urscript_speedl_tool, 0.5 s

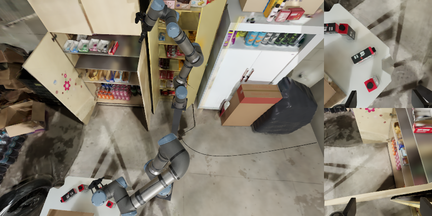R -160 810 1071, -45 89 12, 22 -2 97, 88. L -411 1279 47, -24 96 13, 78 11 62, 77. Camera 1725, 0 87 49, 100 0 0

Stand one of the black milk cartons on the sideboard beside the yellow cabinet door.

speedl(in_tool([0.000, 0.000, 0.000, 0.00, 0.00, 0.00]), a=5) # right
rq_move(0) # right
speedl(in_tool([-0.105, -0.044, 0.253, -0.23, -0.17, 1.06]), a=5) # left
rq_move(29) # left
